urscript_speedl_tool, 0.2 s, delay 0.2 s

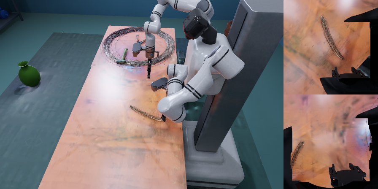R 53 818 1002, 0 100 0, 9 0 100, 61. L 154 852 664, 1 100 0, 80 0 59, 60. Camera 930, 0 71 70, 100 0 0

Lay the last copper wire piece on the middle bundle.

speedl(in_tool([0.000, 0.000, 0.000, 0.00, 0.00, 0.00]), a=5) # right
rq_move(1) # right
speedl(in_tool([-0.018, 0.005, -0.004, 0.02, -0.01, 0.06]), a=5) # left
rq_move(0) # left
